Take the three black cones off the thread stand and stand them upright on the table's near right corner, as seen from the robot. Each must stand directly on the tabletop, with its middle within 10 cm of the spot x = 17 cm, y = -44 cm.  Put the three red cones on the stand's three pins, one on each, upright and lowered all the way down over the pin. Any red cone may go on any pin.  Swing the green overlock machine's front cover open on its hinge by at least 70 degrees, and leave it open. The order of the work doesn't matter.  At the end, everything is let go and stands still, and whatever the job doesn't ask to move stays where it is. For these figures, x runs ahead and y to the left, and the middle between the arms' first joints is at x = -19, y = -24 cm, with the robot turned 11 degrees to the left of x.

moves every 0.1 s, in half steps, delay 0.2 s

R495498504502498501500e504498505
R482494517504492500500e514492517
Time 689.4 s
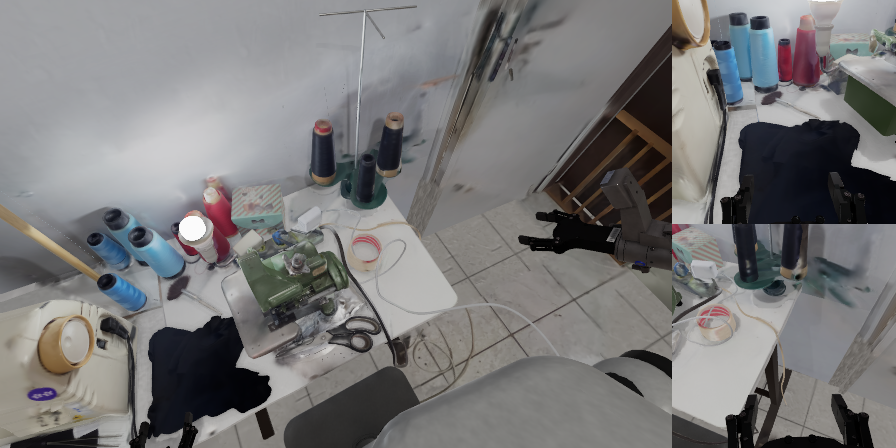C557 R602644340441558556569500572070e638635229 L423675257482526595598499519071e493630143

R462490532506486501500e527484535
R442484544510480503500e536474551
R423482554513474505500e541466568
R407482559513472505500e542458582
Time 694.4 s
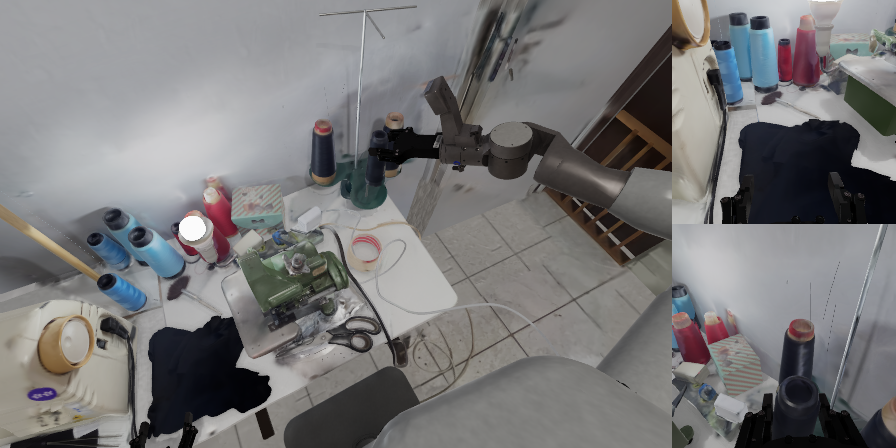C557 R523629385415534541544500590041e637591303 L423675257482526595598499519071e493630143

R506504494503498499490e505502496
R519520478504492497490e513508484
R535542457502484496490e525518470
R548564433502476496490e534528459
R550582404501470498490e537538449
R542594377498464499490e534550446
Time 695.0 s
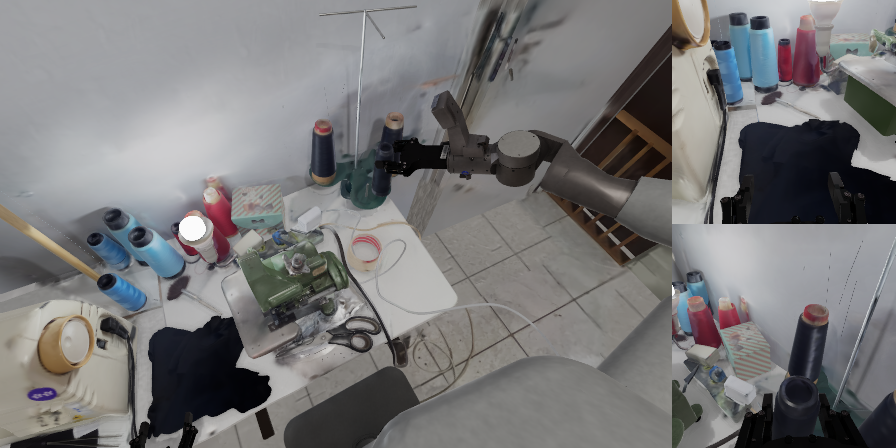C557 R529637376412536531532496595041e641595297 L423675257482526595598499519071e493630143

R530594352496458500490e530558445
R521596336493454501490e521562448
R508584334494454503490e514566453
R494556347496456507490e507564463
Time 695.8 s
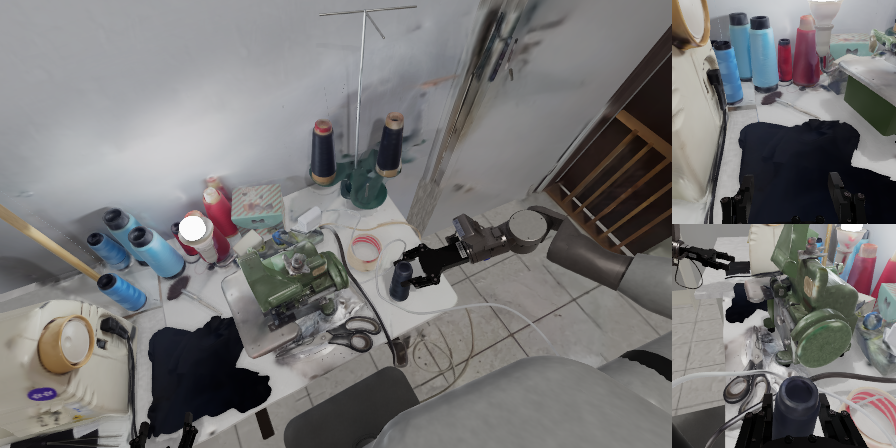C557 R536666322409535479477500597041e648613282 L423675257482526595598499519071e493630143

hold
hold
hold
R500512500
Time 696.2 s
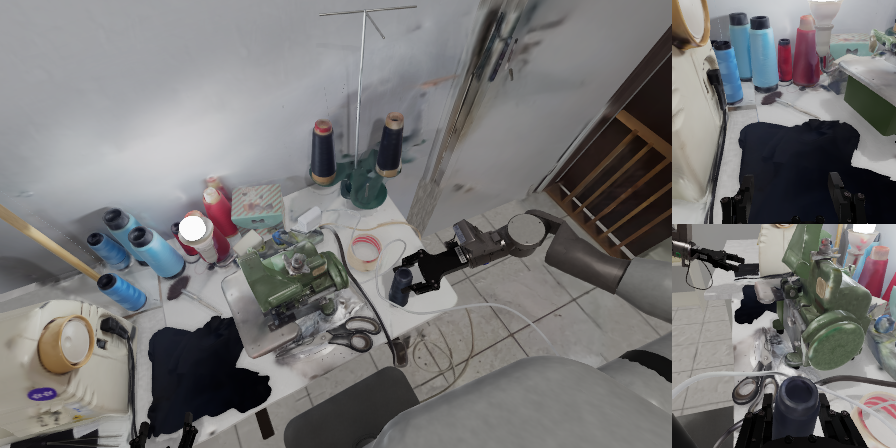C557 R536667320409534477475500597041e648615281 L423675257482526595598499519071e493630143

R500524500
R501530503
R500528504
R498522504
R499512502
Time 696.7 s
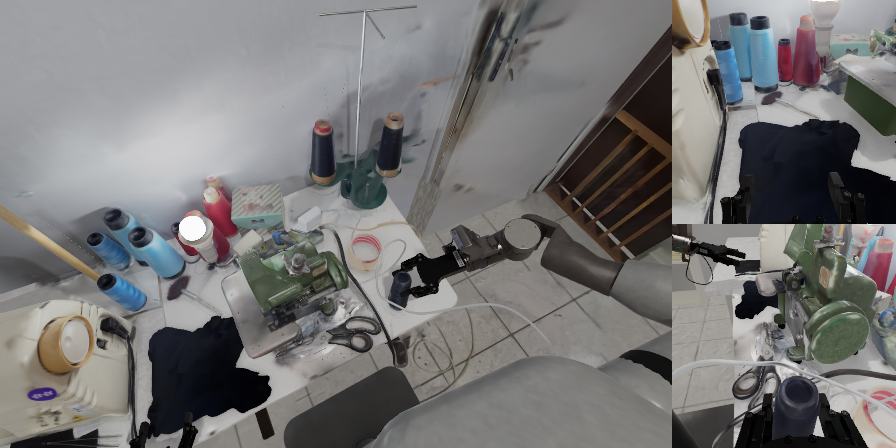C557 R536672320409534476475500597041e647617281 L423675257482526595598499519071e493630143

R499508502
R500504500500500500516
R500502500500500500516
R502500501500500500512
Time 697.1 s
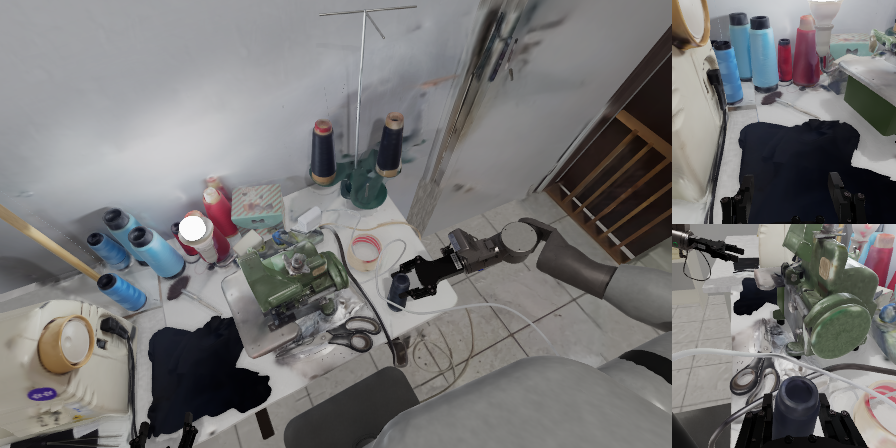C557 R536674320409534477475500597043e646620281 L423675257482526595598499519071e493630143

hold
hold
hold
hold
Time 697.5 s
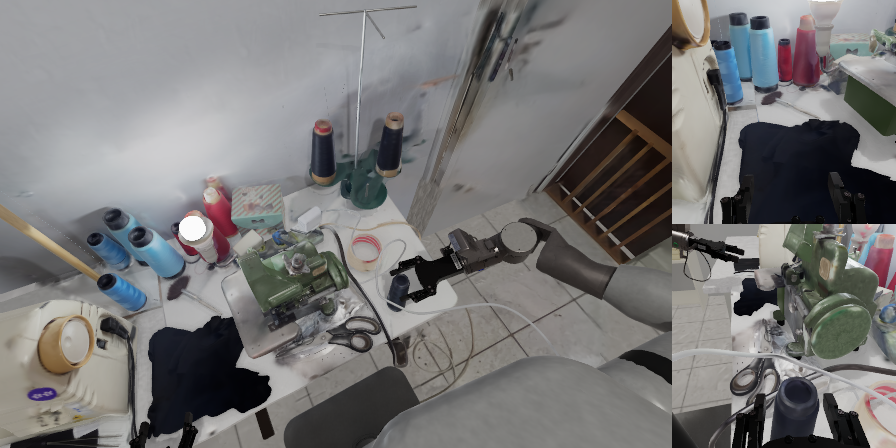C557 R536674320409534477475500597055e647619281 L423675257482526595598499519071e493630143

R524484506500500500508
R548466512500500500508
R560466514500500496512
R563470509498500495508
R537482507498502499505
R512496507
